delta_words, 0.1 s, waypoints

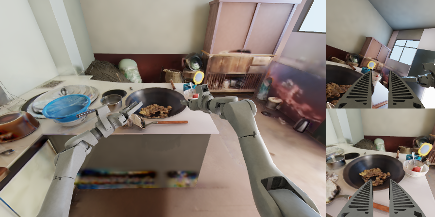R 148 412 717, -33 42 85, 93 0 36, 46. L -138 383 629, 63 -17 76, 67 -38 -64, 45. Base. Camera 621, 1 55 84, 100 -2 0

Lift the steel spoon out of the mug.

R right 0 tipaway 0 close 1 L right 0 tipaway 0 open 1 B517491501
